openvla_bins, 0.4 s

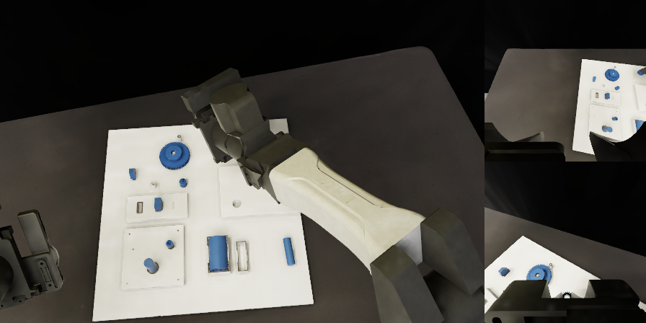R -52 -42 769, -47 -33 82, 81 -52 26, 13. L -289 137 541, -18 -30 94, 97 -21 12, 74. Camera 754, -1 -45 -89

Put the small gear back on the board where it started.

131 139 147 128 128 129 0 128 128 128 128 128 128 255
